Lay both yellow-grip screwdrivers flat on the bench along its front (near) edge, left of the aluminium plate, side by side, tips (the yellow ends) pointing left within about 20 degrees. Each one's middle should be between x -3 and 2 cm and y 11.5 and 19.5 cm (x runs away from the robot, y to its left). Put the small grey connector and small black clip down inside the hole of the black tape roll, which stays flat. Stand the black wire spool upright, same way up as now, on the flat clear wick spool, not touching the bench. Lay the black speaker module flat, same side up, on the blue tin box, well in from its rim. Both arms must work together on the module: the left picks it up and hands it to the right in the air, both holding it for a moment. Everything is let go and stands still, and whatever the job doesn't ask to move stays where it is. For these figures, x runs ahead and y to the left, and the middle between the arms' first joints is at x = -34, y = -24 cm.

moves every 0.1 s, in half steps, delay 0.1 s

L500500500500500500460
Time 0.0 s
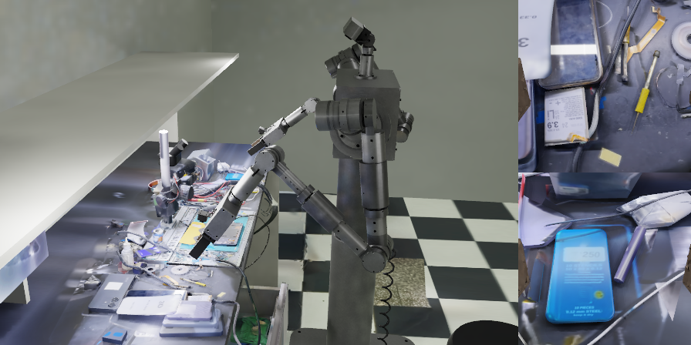C520 R490677813423563512516501599078e635652789 L458673590442581506514502599078e571668569

L500504494498500500460
L500504494498500500460
L498502496500498500473
L498502496500498500488
hold
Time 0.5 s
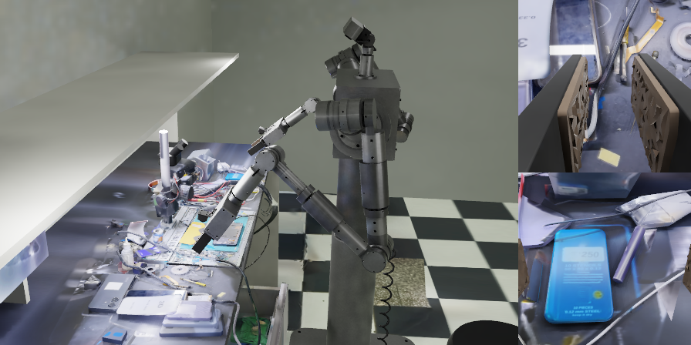C520 R490677813423563512516501599078e635652789 L458673590442581506514502599019e570668569

hold
hold
L498512504498502494500e488502499
L497544518495510482500e458508497
L496574534492520468500e426512499
L497588540489526457500e396512503
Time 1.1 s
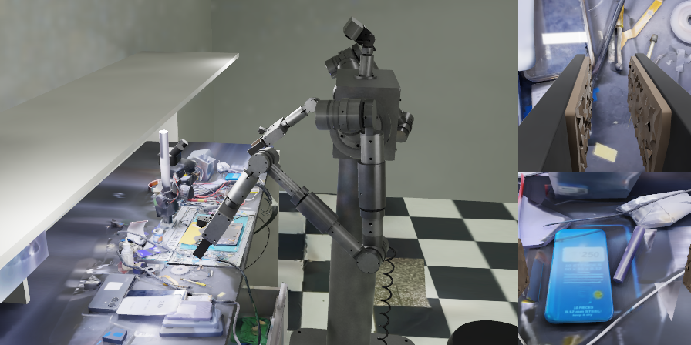C520 R490677813423563512516501599078e635652789 L459681592452587507519503598016e564669569

L496578534487526451500e376508506
L498560526487526451500e372500511
L495534518489526457500e383492512
L497514512492520464500e405488513
L494500506495510480500e441490510
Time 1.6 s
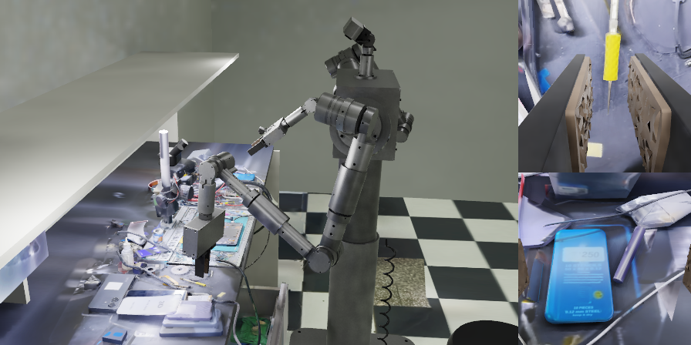C520 R490677813423563512516501599078e635652789 L460697599494600502543500590016e537670570

L496498502497504492500e476496504
hold
hold
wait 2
L500510500e506502498
L500526500e516502495
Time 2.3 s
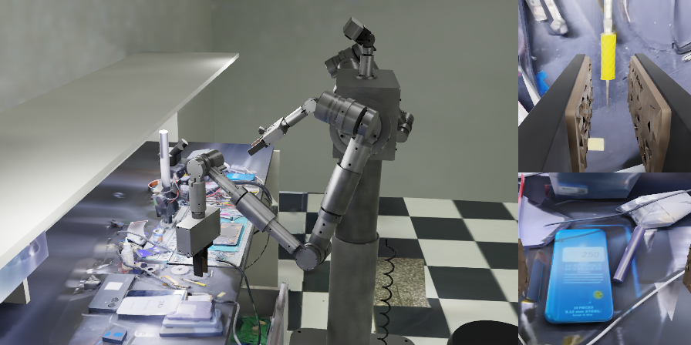C520 R490677813423563512516501599078e635652789 L459697600501600501546499589016e530669571

L500530500500502500500e516502495
L502516498e510502497
L502504500
hold
hold
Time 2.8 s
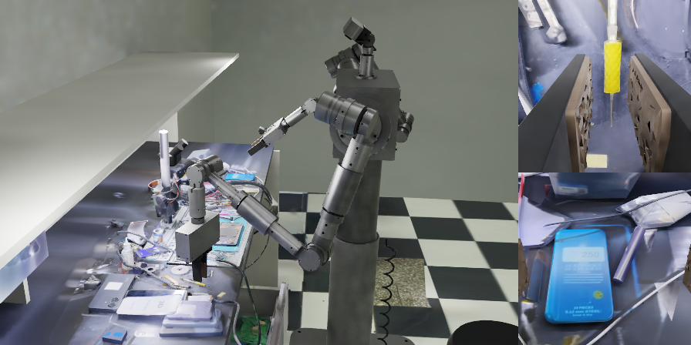C520 R490677813423563512516501599078e635652789 L458701599500600501547499588016e532669571

hold
L504508500
L506518500
L504520500
L502520500
L502514500
L502510500
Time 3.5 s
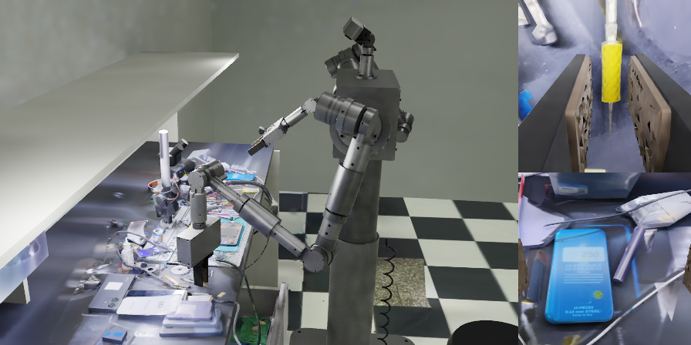C520 R490677813423563512516501599078e635652789 L459705599500600501547499588016e534670570

L500506500
L500504500
hold
hold
L500500500500500500495
L500500500500500502495
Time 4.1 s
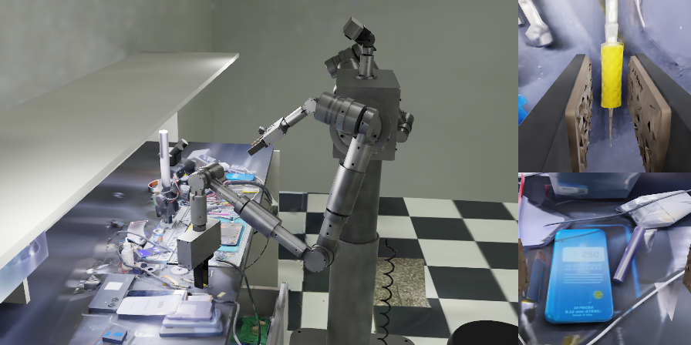C520 R490677813423563512516501599078e635652789 L459706599500600501547499588015e535670570

hold
hold
hold
hold
L500500500500500500488
L500500500500500500488
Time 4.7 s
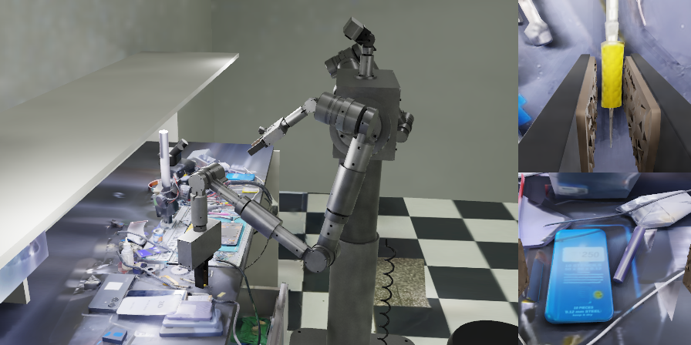C520 R490677813423563512516501599078e635652789 L459707599500600501547499588010e536670570

L500494500500500500492
L500488500500500500492
L500478500500500500492
L500472500
L498472500
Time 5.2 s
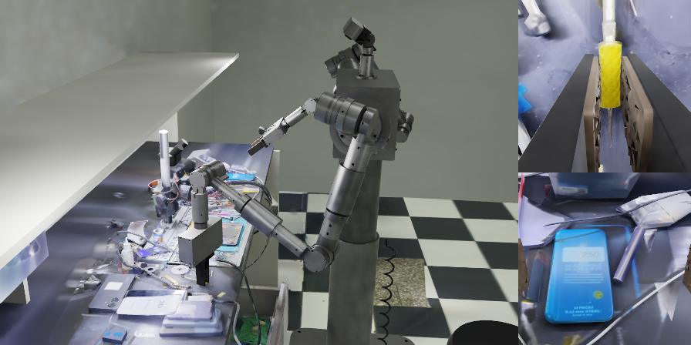C520 R490677813423563512516501599078e635652789 L460704599501600500548499588009e535670570

L498474500
L500486500
hold
hold
hold
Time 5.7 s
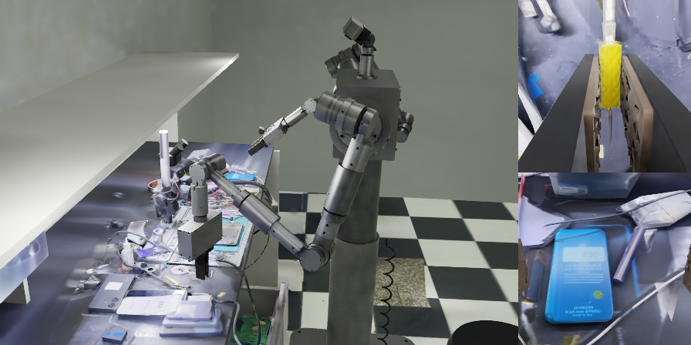C520 R490677813423563512516501599078e635652789 L460700599500600500548499588009e533669570

L506500500500516500492
L512500497500530500492
L514500497498534500492
L518502497498536500492
L516502497500534500492
L516504495500534500492
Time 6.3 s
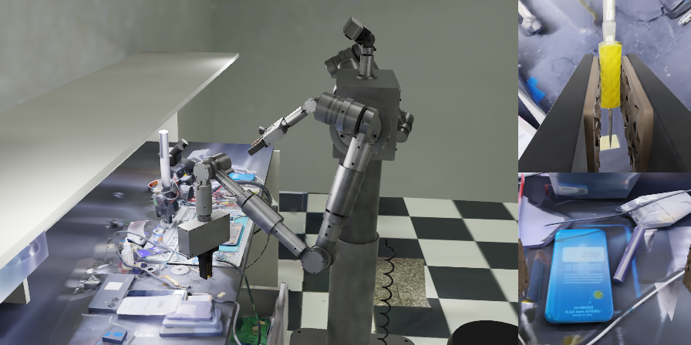C520 R490677813423563512516501599078e635652789 L463699599500600500570500571009e534668565

L516504497500534500492
L516502497500534498492
L516502497500534500492
L516502497500534500492
L518502497498534500492
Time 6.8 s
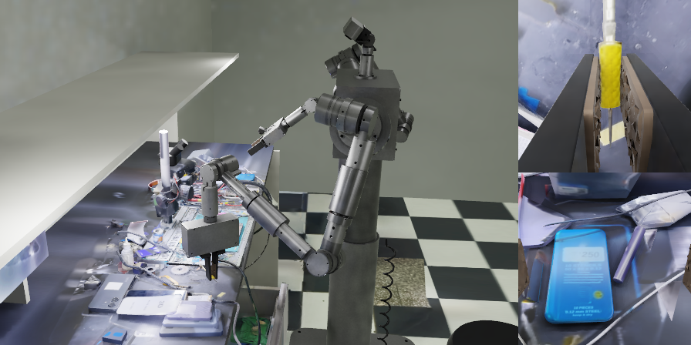C520 R490677813423563512516501599078e635652789 L467700598500600501589500545009e536666558

L516502495498534500492
L516502495500536500492
L516502497500534500492
L516502497500534500492
L516502497500536500492
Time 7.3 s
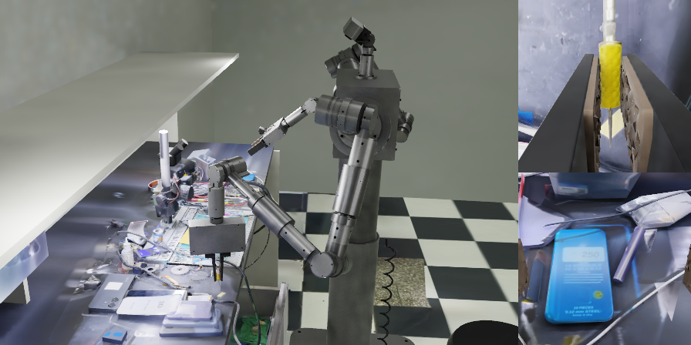C520 R490677813423563512516501599078e635652789 L471700598500600500599500513009e538663550

L514504497500534500492
L512506497500534500492
L510514497498520498492
L508520497498506498492
L504518498
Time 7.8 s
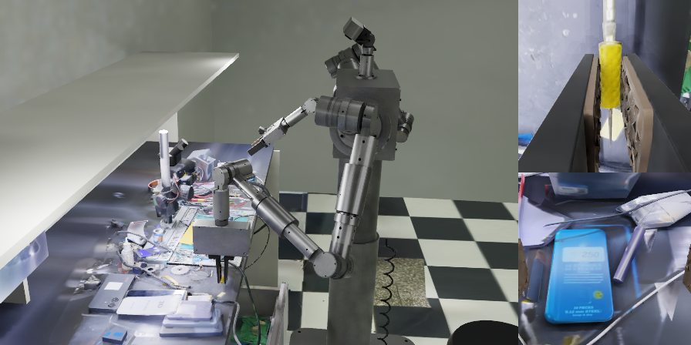C520 R490677813423563512516501599078e635652789 L474702597500600500599500487009e539660545

L502518500
L500516500
L500510500
hold
hold
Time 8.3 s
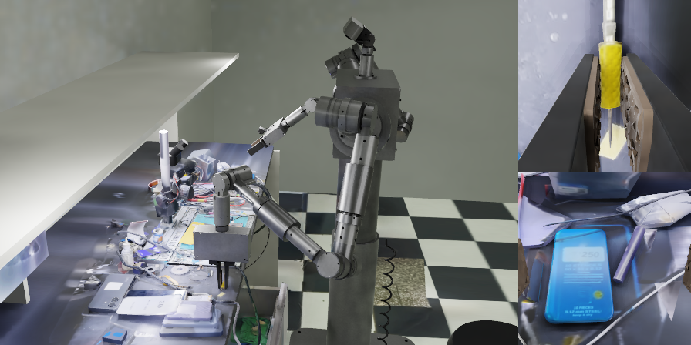C520 R490677813423563512516501599078e635652789 L474706597500600500599500487009e541660544

L500500500500502500514
L500500500500502500507
hold
hold
L500492500
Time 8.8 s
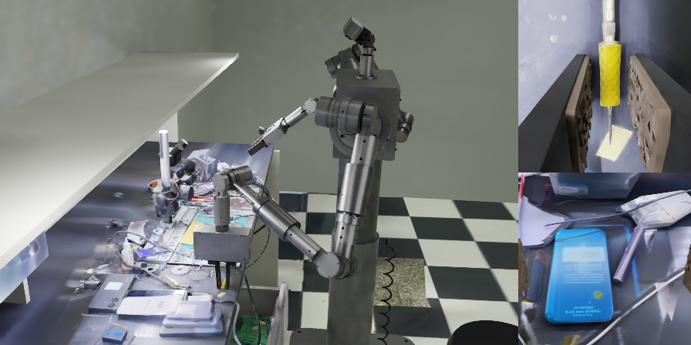C520 R490677813423563512516501599078e635652789 L474706597500600500599500486016e541660544

L500484500
L500478500
L500476500
L500478500
L500482500
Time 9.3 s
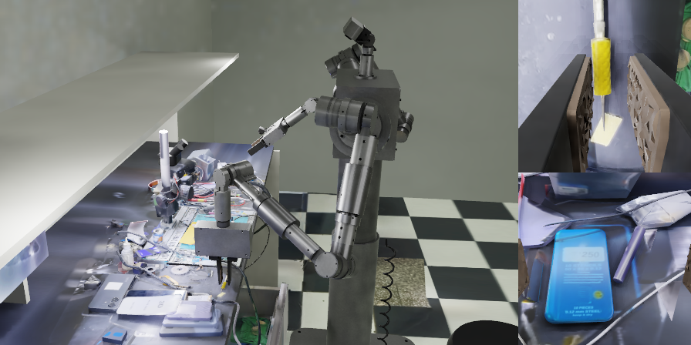C520 R490677813423563512516501599078e635652789 L475702597501600499599499485016e540660544

L498484500
L498488500
L500494500
hold
hold
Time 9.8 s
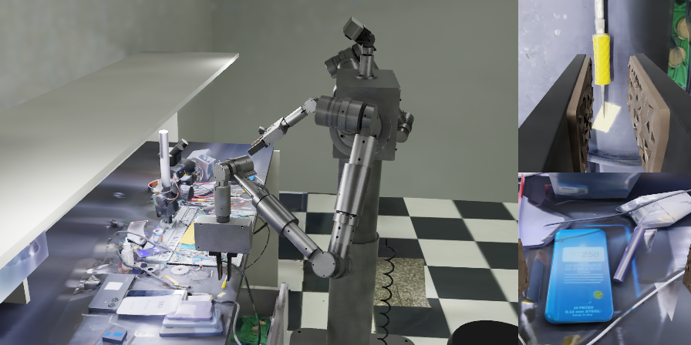C520 R490677813423563512516501599078e635652789 L475699597501600499599499485016e538660545

hold
L496498500500496502500e500500502
L486498499500484502500e499504508
L476496496500470504500e493510519
L466494494500458504500e490514527
L460494495502448504500e486516535
L458494495502440504500e485518541
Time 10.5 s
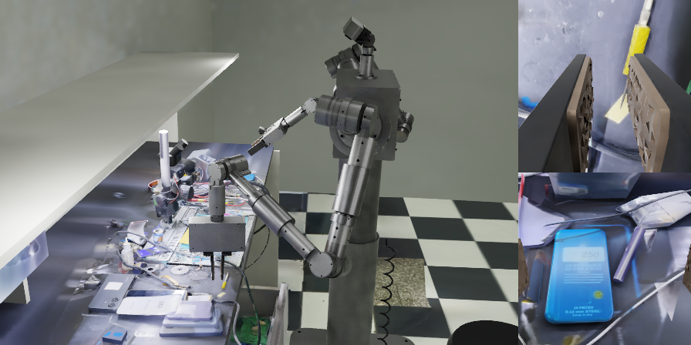C520 R490677813423563512516501599078e635652789 L469698596498600499599502512016e537662549

L458494495502434504500e481518545
L460494497502430502500e481518549
L464498496502428500500e481516551
L468500500504430500500e483516551
L476502502504436500500e487514549
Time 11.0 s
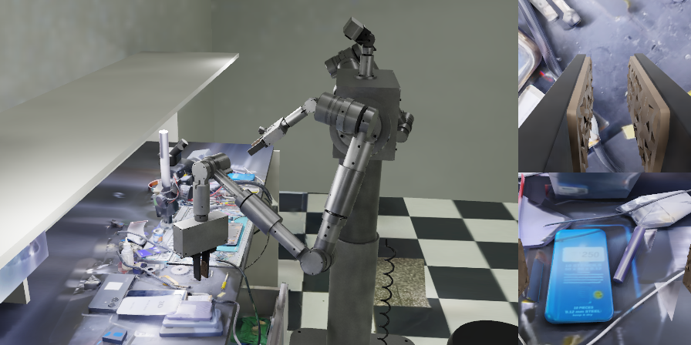C520 R490677813423563512516501599078e635652789 L459697594497600499571503571016e532666561

L482504503504440498500e487510547
L486504505502446496500e487508541
L490504505502458496500e488506535
L494502504502470498500e494504526
L496502504500482498500e497502514
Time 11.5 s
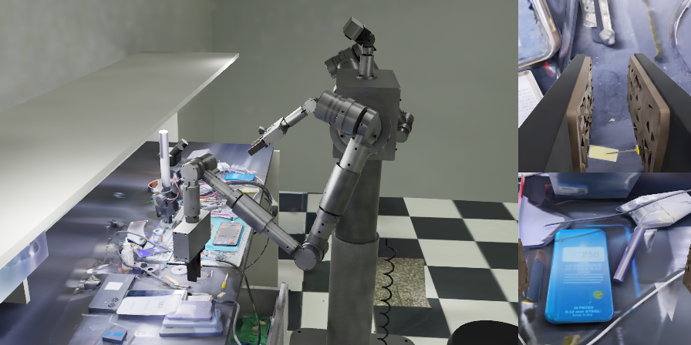C520 R490677813423563512516501599078e635652789 L455698595500600500528500596016e529669572

L498502502500494500500e498500506
hold
hold
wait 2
L500508500e502500500
L500524500e510502499
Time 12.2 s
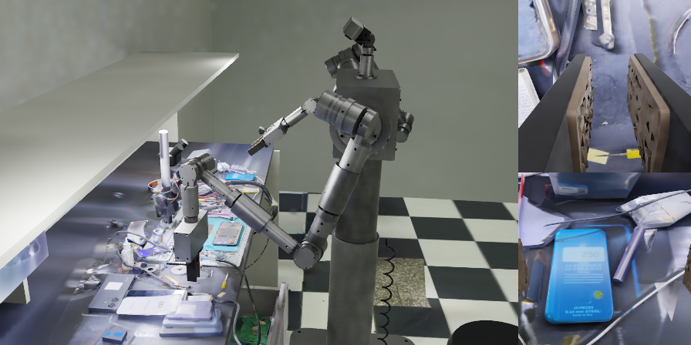C520 R490677813423563512516501599078e635652789 L454699595500600500522500598016e529669573

L500528500e512502499
L502514500e506502500
hold
hold
hold
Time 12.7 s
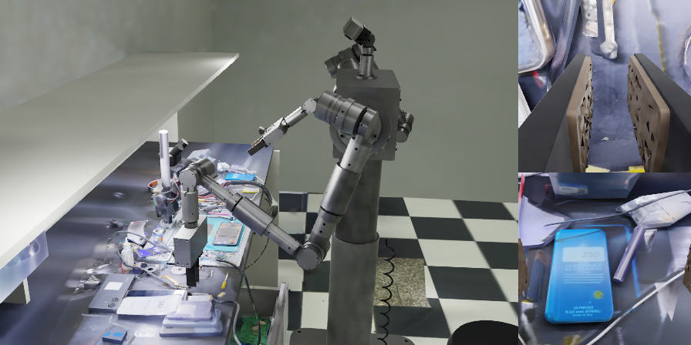C520 R490677813423563512516501599078e635652789 L454702595500600500521500598016e531670573

hold
L500512500
L500522500500500498500
L502520500
L500510500
L500506500
L500506500
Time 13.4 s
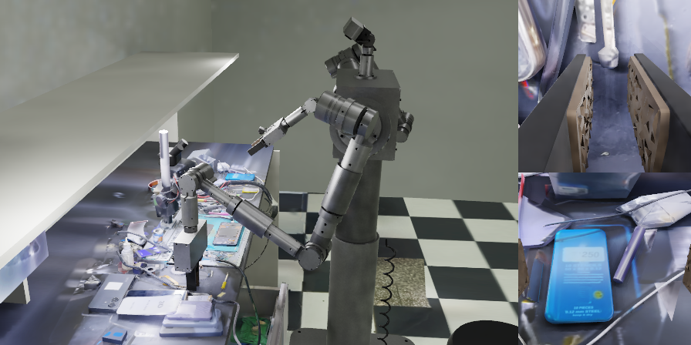C520 R490677813423563512516501599078e635652789 L454706595500600500521500598016e532670573

L496502498
L490500499
L488498499
L488498501
L492500501
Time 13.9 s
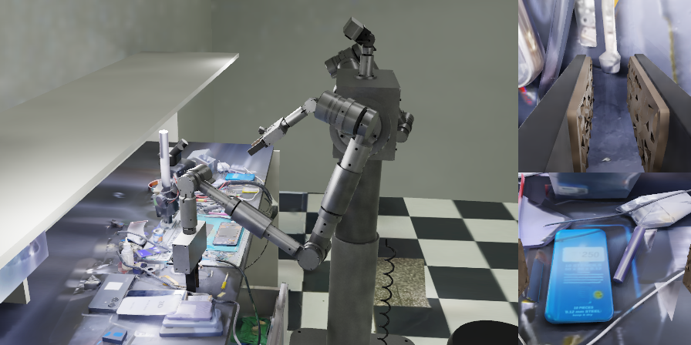C520 R490677813423563512516501599078e635652789 L453707595502600500522500598016e531670573

hold
L500500500500500500494
L500500500500500500494
hold
hold
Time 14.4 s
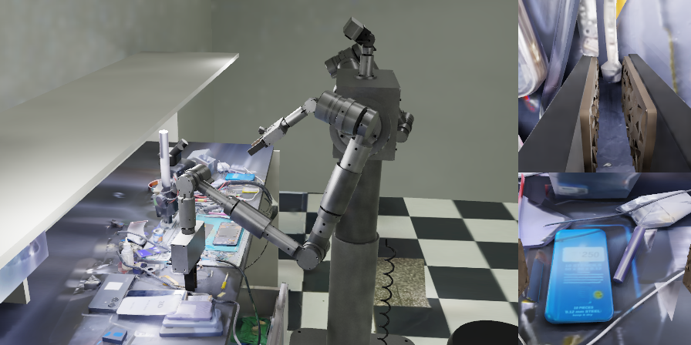C520 R490677813423563512516501599078e635652789 L452707595501600500522500598010e530670573

hold
hold
L500500500500500500490
L500500500500500500490
L502496502500500500492
L504494504500500500492
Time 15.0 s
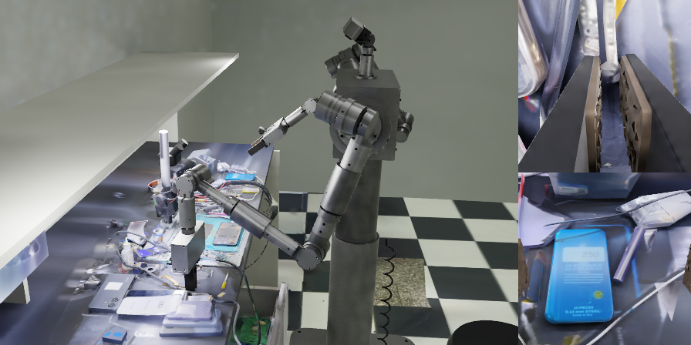C520 R490677813423563512516501599078e635652789 L452707595501600500522500598008e530670573

L509494507500500500492
L511494509
L511496507
L513492509
L515486513
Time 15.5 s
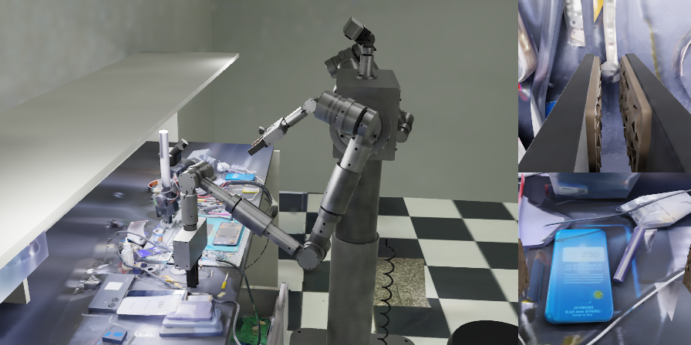C520 R490677813423563512516501599078e635652789 L454704597501600500522500598008e531670574

L513474511
L511464507
L504476504
L500494502
L500500500
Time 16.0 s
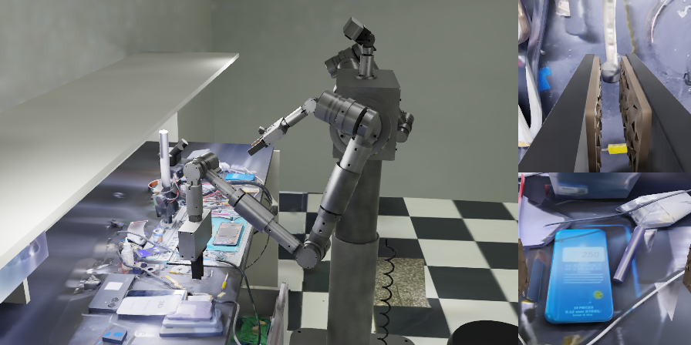C520 R490677813423563512516501599078e635652789 L457699598501600500522500598008e531670576

hold
L504500506500482500492
L509502511500466500492
L511502515502464500492
L513502515500462500492
L513502515500464500492
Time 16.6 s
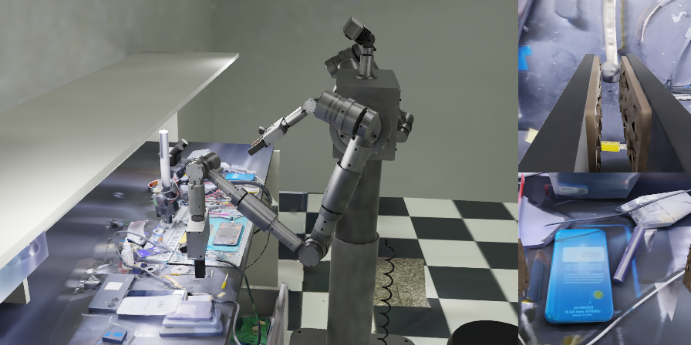C520 R490677813423563512516501599078e635652789 L459700601501600500499500600008e533671581

L511500515500464500492
L511500515500462500492
L511502515500464500492
L513502515500464500492
L513502515500462500492
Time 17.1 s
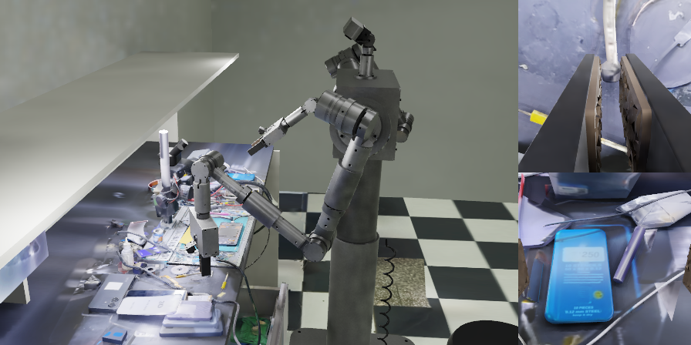C520 R490677813423563512516501599078e635652789 L462700605501600500464500593008e536672590

L511502515500462500492
L511502515500462500492e513502511
L511500517502462502492e512502505
L511500513500464502492
L513502513500464500492
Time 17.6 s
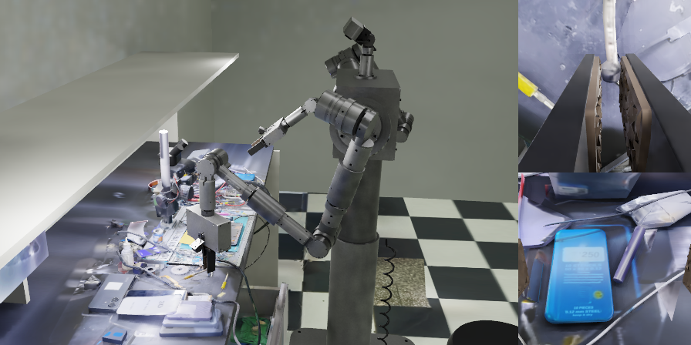C520 R490677813423563512516501599078e635652789 L464700609500600501432499574008e540672596

L513502515500462500492
L513502515500462500492e510500503
L511502515500464500492e508500493
L513502511500464500492
L511502513500462500492
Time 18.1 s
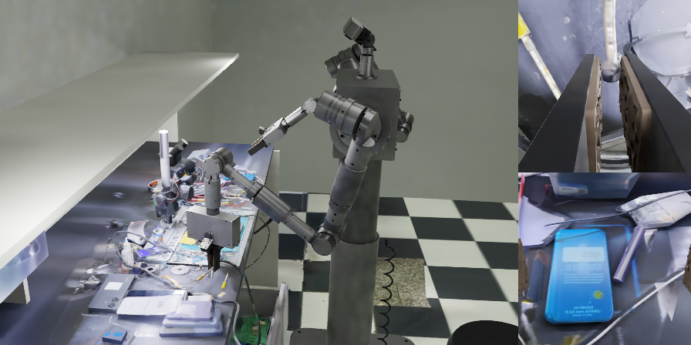C520 R490677813423563512516501599078e635652789 L467700612499600501411499545008e543673599

L511504515500462500493e510500503
L511504513500464500492e507502491
L508514505500476500492
L506520506500488500492
L504516504500492500492e504502472
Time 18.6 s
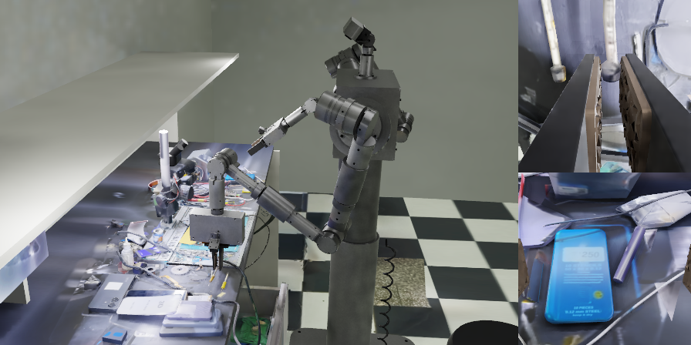C520 R490677813423563512516501599078e635652789 L469702615499600501401499517008e547672601

L502516502e497504458
L500518496
L500514496
L500506500
Le490500467
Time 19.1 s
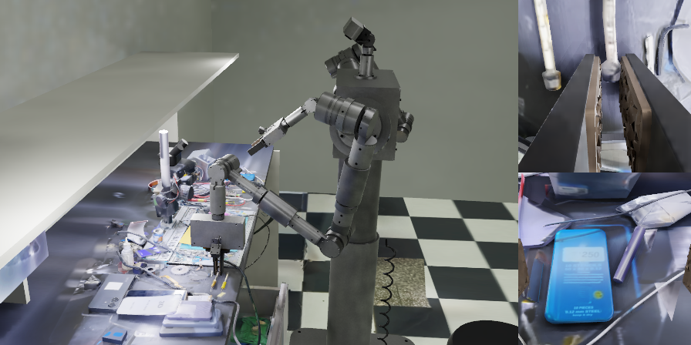C520 R490677813423563512516501599078e635652789 L470706616499600500401499514008e548673596

L502500500500500500514e487500459
L502500496500502500507
hold
hold
L500492500e486500477
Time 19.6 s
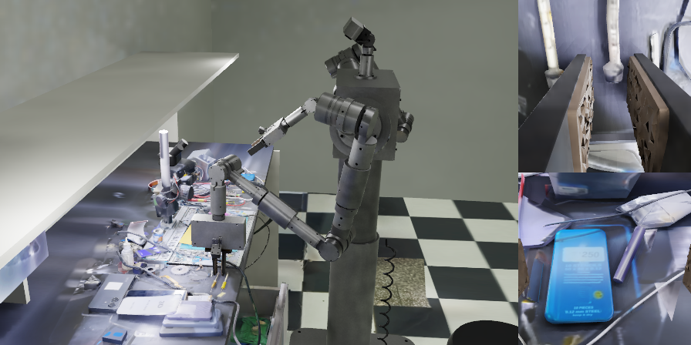C520 R490677813423563512516501599078e635652789 L470706616499600501401499514015e547673591

L500484500e480498473
L500478498
L500476500
L500478500
L500480500
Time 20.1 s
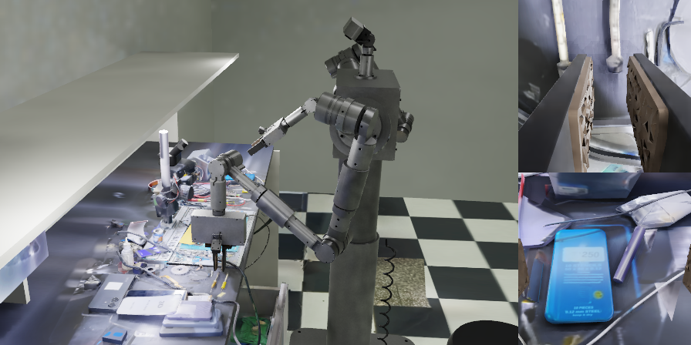C520 R490677813423563512516501599078e635652789 L470702616500600501401500515015e544673589

L500486500500500500524e483498487
L500488500500500500524e485498483
L500492498500500500507
hold
hold
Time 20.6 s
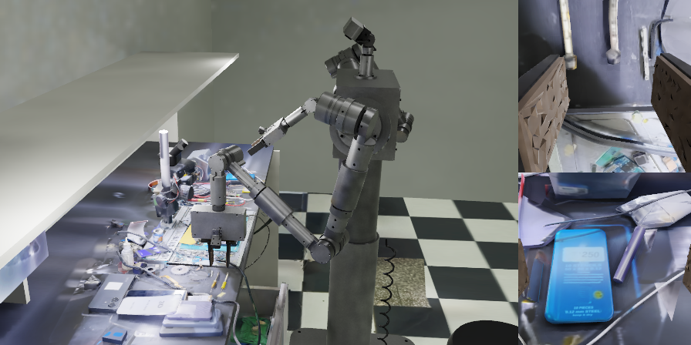C520 R490677813423563512516501599078e635652789 L470699616500600501401500514039e541673587

hold
L496500500500504500500e494500496
L482502501498514500500e483498491
L466502504498526502500e469496486
L452500505498536504500e459492481
L440500504496544506500e450488475
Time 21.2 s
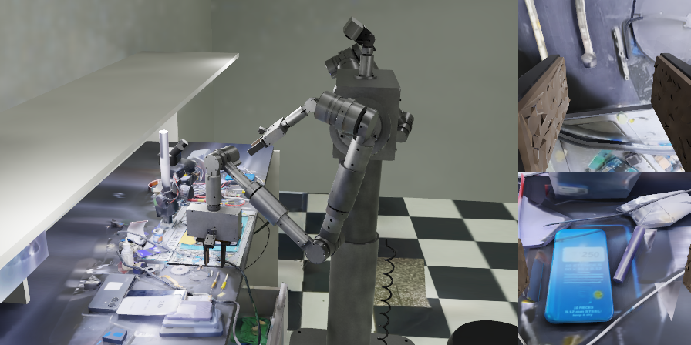C520 R490677813423563512516501599078e635652789 L466699616499600500404499528039e536672585

L428500503494552506500e440484472
L424496501494554506500e434480472
L420492499494554506500e434476472
L420490495492552505500e432472473
L421488493492550505500e436470472
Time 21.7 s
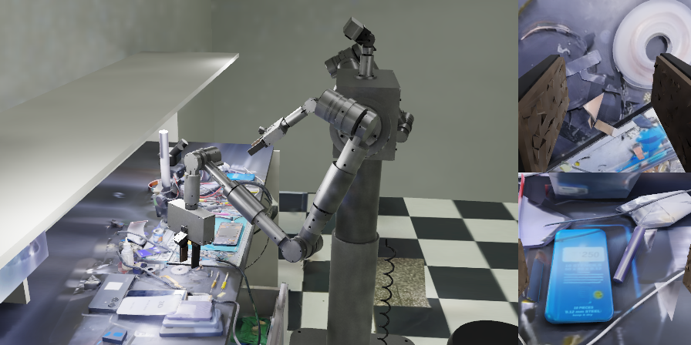C520 R490677813423563512516501599078e635652789 L447699617493600497429497571039e521667578

L427486491494546504500e442470474
L435484488494540504500e450472479
L445486490496532502500e459474483
L457488493496522502500e467478486
L476492494498512502500e481488491
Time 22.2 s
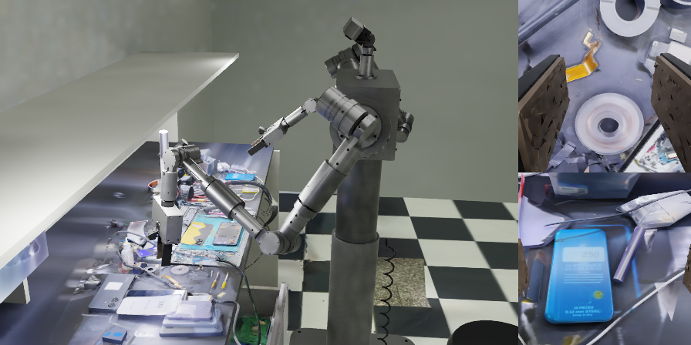C520 R490677813423563512516501599078e635652789 L430696614488599496461499592039e507660573

L492496497e494496496
hold
hold
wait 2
L496510502e500500502
L486532507500498500500e500502506
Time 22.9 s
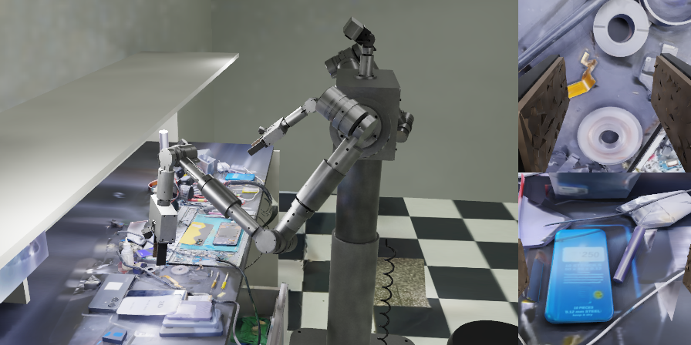C520 R490677813423563512516501599078e635652789 L428696614488599496464500593039e505659572

L486536507e501502508
L494518504e500502504
hold
hold
hold
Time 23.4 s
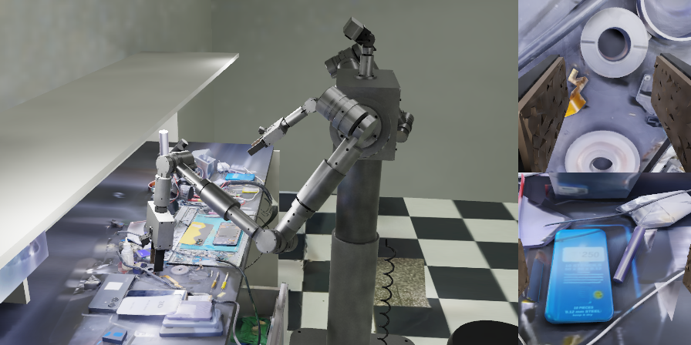C520 R490677813423563512516501599078e635652789 L425701615488599496463500593039e506659573

hold
L498508502500498500500
L496514504498496500500
L496518502
L496518500
L500510500
L498506498
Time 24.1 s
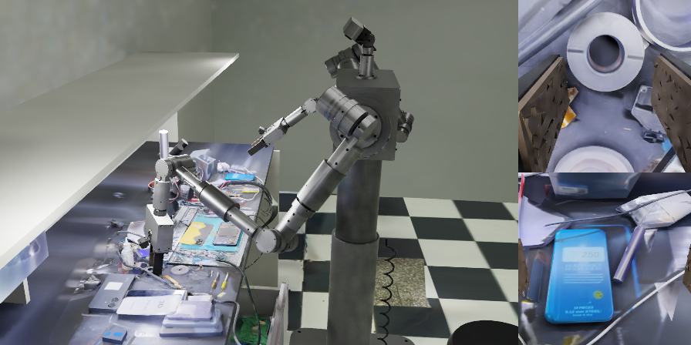C520 R490677813423563512516501599078e635652789 L424704615487599495462500593039e506659574

L494504496
L496502498500500500495
L498500500500500500495
L500500500500500500495
hold
